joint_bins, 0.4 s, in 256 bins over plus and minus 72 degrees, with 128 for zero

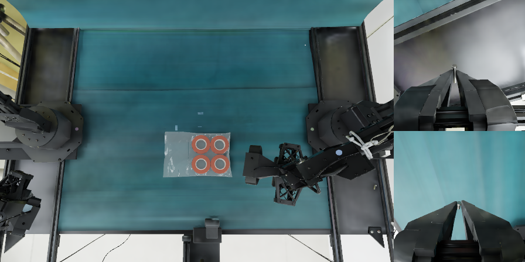R joints 31 -8 38 2 62 40, -143 -237 95, -1 -4 -100, 98 -18 -1, 4. L joints -97 -16 55 0 49 -76, -205 496 47, 1 1 -100, -93 36 -1, 3. Camera -155 -6 781, 20 0 -98, 0 -100 0

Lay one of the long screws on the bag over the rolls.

106 153 104 126 126 92 0 128 129 128 128 128 129 0
